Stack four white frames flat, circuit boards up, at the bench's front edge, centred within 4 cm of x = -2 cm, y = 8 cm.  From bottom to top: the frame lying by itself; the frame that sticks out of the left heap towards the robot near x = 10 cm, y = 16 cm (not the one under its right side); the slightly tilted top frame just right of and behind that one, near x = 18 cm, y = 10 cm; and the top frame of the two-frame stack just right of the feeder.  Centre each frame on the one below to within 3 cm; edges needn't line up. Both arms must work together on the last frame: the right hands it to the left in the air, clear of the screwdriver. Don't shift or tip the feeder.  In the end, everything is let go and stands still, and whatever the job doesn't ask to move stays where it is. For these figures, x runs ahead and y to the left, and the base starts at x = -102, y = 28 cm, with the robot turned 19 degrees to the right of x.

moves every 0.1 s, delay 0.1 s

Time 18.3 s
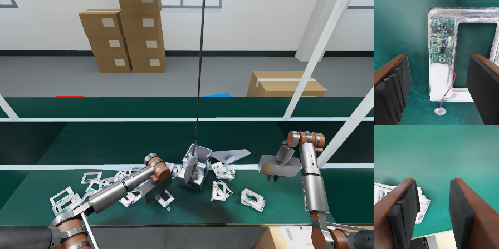C541 R601689367508599507598494481023e598643289 L467714356500600499570501571043e417637298 E500541

L500502500e490497509
L500502500e488496511
L499502501
L500502500
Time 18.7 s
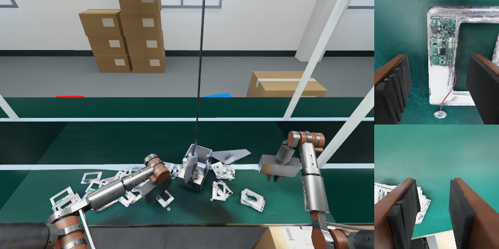C541 R601689367508599507598494481023e598643289 L467715357500600499570501571043e415636300 E500541

L500502500
Le492497507
Le492497507
hold
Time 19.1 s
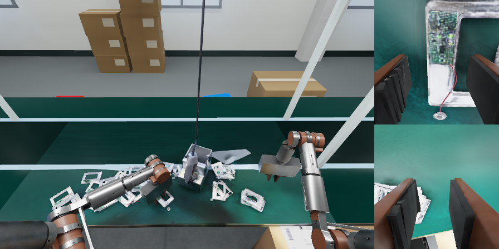C541 R601689367508599507598494481023e598643289 L467716356500600499570501571043e414635302 E500541

hold
hold
hold
hold
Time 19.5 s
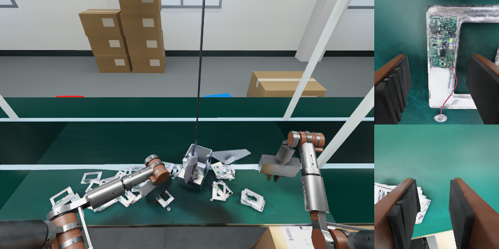C541 R601689367508599507598494481023e598643289 L467716356500600499570501571043e413635302 E500541

L501500500
L502501501
L501502501
L501502500e494497506
L500501499500500499495e494497506
L499500500500501500495
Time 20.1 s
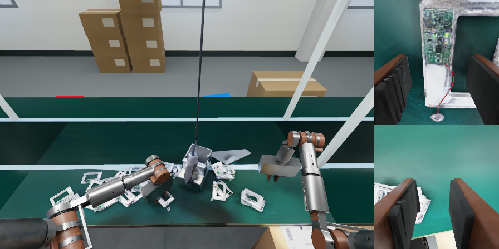C541 R601689367508599507598494481023e598643289 L468716357500600499570500571042e413634303 E500541

L499500500500500500491
L500500500500500500491
L500500500500500500491
L500499500500500500491
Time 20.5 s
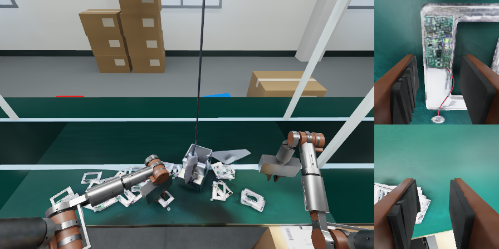C541 R601689367508599507598494481023e598643289 L467716357500600499570500571029e412634304 E500541

L500500500500500500491
L500500501500500500491
L500499500500500500491
L500499500500500500495
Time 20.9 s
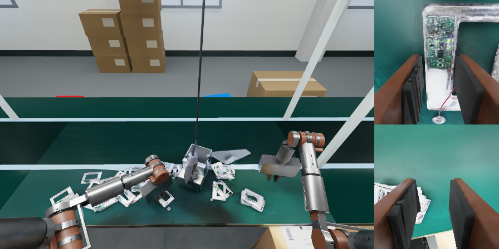C541 R601689367508599507598494481023e598643289 L467716357500600499571500571023e412634304 E500541

L500500500500500500495
L500494500500500500495
L500488500500500500506
L501491500
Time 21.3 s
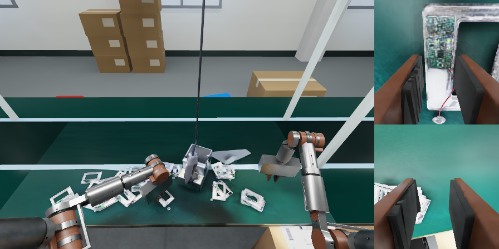C541 R601689367508599507598494481023e598643289 L467715357500600499571500571023e411634304 E500541

L500491500
L500487501e493496507
L500491501e493495508
L499496501
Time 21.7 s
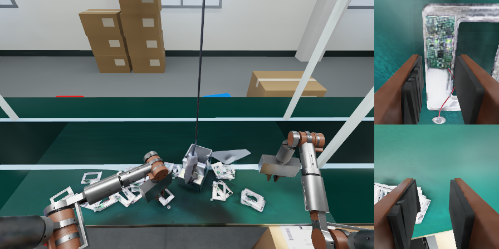C541 R601689367508599507598494481023e598643289 L468711357501600499570500571024e410634305 E500541

hold
hold
hold
L500500497500498500500e500502496
L500502487500491499500e500511484
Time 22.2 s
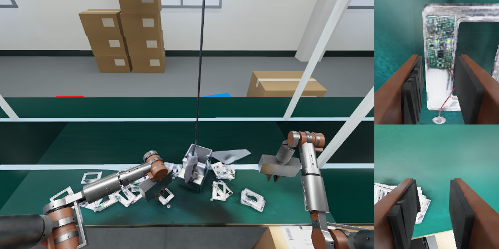C541 R601689367508599507598494481023e598643289 L467710357501600499570500571024e409634305 E500541

L498504475500483498500e499522469
L493506467500476499500e499527456
L484505464499470499500e500528448
L475503464499467500500e499525444
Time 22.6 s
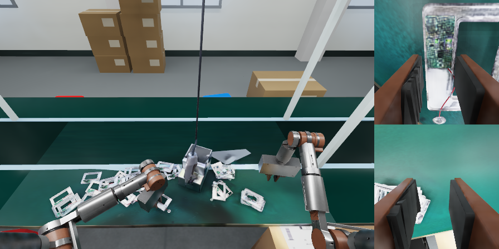C541 R601689367508599507598494481023e598643289 L465711346502600501546499589024e409642292 E500541

L469504466500468501500e498521447
L471502472500474501500e498514457
L480502481499484502500e499507474
L492501491499494501500e500502490
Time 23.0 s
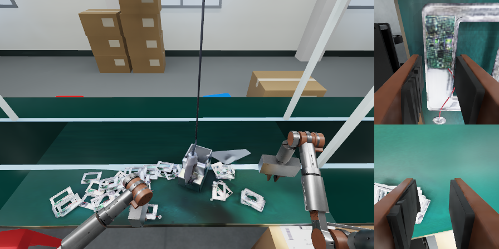C541 R601689367508599507598494481023e598643289 L453712334500600501505499600024e408650272 E500541

L499500498
hold
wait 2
L500502500
L500505500
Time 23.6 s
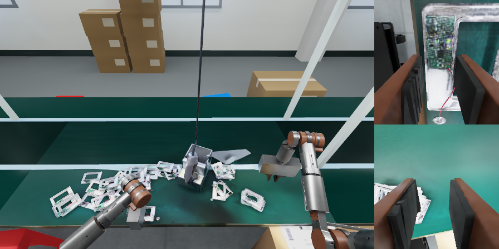C541 R601689367508599507598494481023e598643289 L452713333499600500501500600024e407651270 E500541

L500506500e488499510
L500506500e485499512
L497505501
L499504501
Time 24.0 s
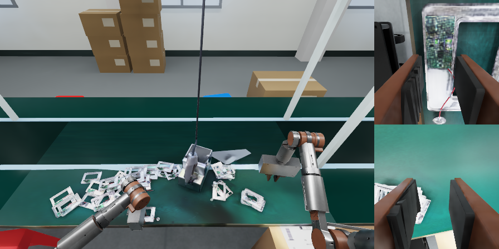C541 R601689367508599507598494481023e598643289 L451715333500600500501500600024e404651272 E500541

L500502500499500500514
L500500500499500500513e495499506
Le494499505
hold
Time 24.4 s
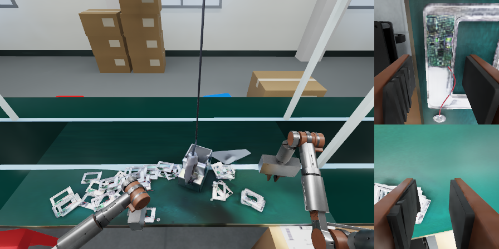C541 R601689367508599507598494481023e598643289 L451716333500600499501501600037e403651274 E500541

hold
hold
L500495500
L500490500
L500488500
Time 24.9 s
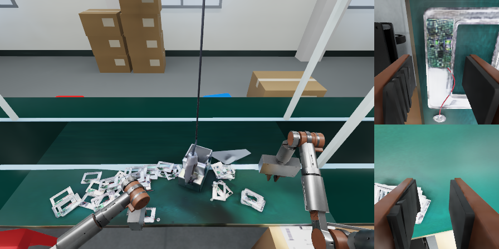C541 R601689367508599507598494481023e598643289 L451715333499600499501501600037e402651274 E500541

L500488500e492498508
L501488500e490497510
L499488501
L500493501
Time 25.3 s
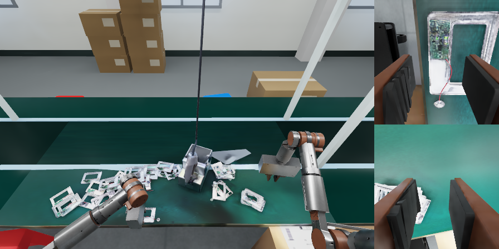C541 R601689367508599507598494481023e598643289 L451710333499600499501501600037e400650277 E500541

L501498501
hold
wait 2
L496501503501503500500e494499502
L485504511502510500500e482497509
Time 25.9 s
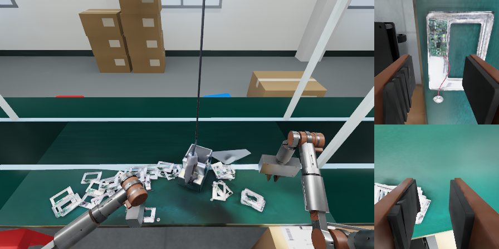C541 R601689367508599507598494481023e598643289 L451709333500600500502500600037e399650278 E500541

L472505522503517501500e468494518
L459505530503522502500e456489525
L452503533503524503500e450484527
L448500534504524503500e449480525
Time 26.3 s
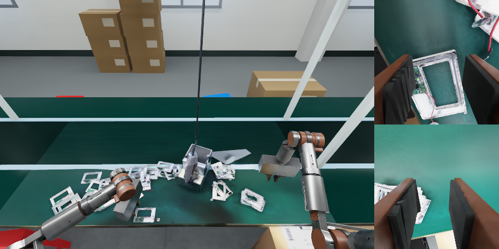C541 R601689367508599507598494481023e598643289 L439711343499600504530496595037e385647285 E500541

L450497531504522503500e453479521
L459496525503516503500e463480517
L475497515501509502500e479487511
L489498506500504501500e492494504
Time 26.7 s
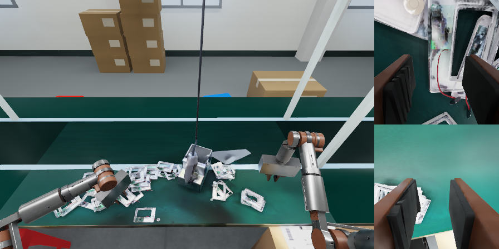C541 R601689367508599507598494481023e598643289 L421710355498600509556494583037e368639293 E500541

L498499501
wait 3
L501501500
L501503500
L501503500
